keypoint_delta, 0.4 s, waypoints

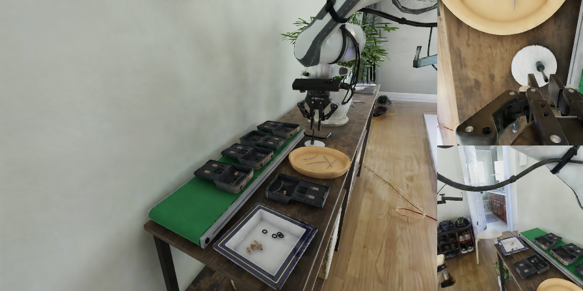R 323 315 794, 1 100 -2, -82 2 57, 20. Camera 390, -3 42 91, 100 7 0

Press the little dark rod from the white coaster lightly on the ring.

R497519502493501505500499500
